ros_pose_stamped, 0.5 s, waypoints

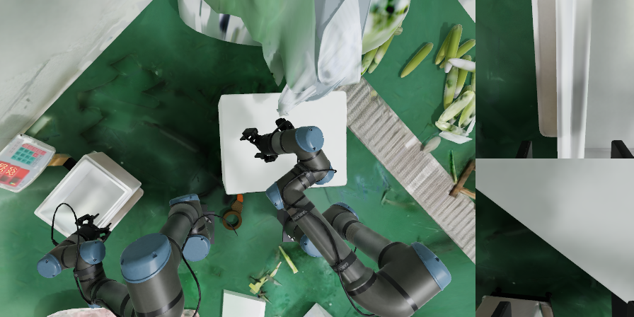R 402 47 477, -12 43 -89, -72 -65 -22, 87. L 61 663 293, 16 -14 -98, 65 76 -1, 62. Camera 448 199 1441, -9 -11 -99, 2 -99 11
right_pose: {position: {x: 0.4023, y: 0.0470, z: 0.4774}, orientation: {x: -0.898, y: 0.374, z: 0.145, w: 0.182}}
right_gripper: {position: 0.0872}
left_pose: {position: {x: 0.0606, y: 0.6630, z: 0.2935}, orientation: {x: 0.345, y: 0.932, z: -0.041, w: 0.098}}
left_gripper: {position: 0.0620}

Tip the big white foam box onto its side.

right_pose: {position: {x: 0.4044, y: -0.1316, z: 0.4598}, orientation: {x: -0.876, y: 0.419, z: 0.095, w: 0.222}}
right_gripper: {position: 0.0676}
left_pose: {position: {x: 0.1160, y: 0.5965, z: 0.3425}, orientation: {x: 0.403, y: 0.904, z: -0.129, w: 0.058}}
left_gripper: {position: 0.0608}
